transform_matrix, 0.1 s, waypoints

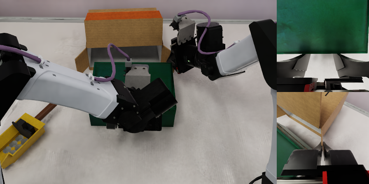R 477 -103 53, 71 57 -42, 62 -78 0, 3. L 253 4 45, 74 0 -67, 0 -100 -1, 81. Camera -246 -5 699, 67 0 -74, 1 -100 1
right matrix: 0.327 0.625 0.709 0.477 0.262 -0.781 0.567 -0.103 0.908 0.001 -0.419 0.053; gripper: 0.003
left matrix: 0.667 -0.002 0.745 0.253 -0.008 -1.000 0.004 0.004 0.745 -0.009 -0.667 0.045; gripper: 0.081

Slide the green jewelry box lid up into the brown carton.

right matrix: 0.329 0.626 0.707 0.477 0.261 -0.780 0.569 -0.103 0.908 -0.003 -0.420 0.054; gripper: 0.000
left matrix: 0.624 0.041 0.780 0.288 0.040 -0.999 0.020 0.001 0.780 0.019 -0.625 0.047; gripper: 0.082
